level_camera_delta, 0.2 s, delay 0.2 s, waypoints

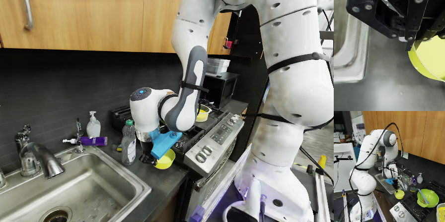R -3 482 558, 18 96 21, 59 -28 76, 4. Camera 687, 4 39 92, 99 -11 0

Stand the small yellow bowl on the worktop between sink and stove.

R486528497499502503496
